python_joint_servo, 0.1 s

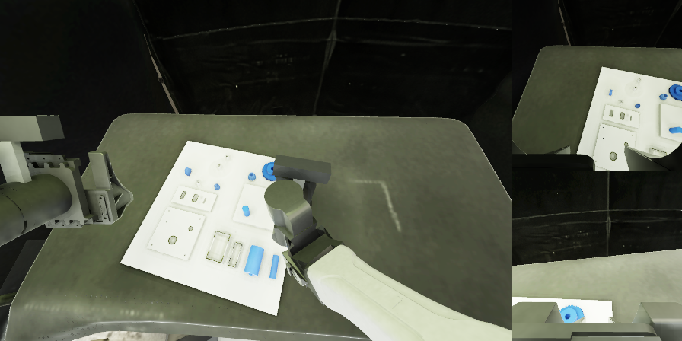R joints 32 106 50 37 41 14, 448 -94 88, 95 -19 -23, -20 -98 -4, 30. L joints -1 73 72 -42 -1 1, 335 249 216, 73 0 -69, -1 -100 -2, 73. Camera 189 -28 543, 51 5 -86, 1 -100 -5
right.servo_j([0.557, 1.842, 0.871, 0.652, 0.721, 0.251])
right.gripper.move(0.030)
left.servo_j([-0.015, 1.271, 1.256, -0.739, -0.014, 0.014])
left.gripper.move(0.073)

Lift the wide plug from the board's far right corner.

right.servo_j([0.568, 1.915, 0.834, 0.730, 0.752, 0.249])
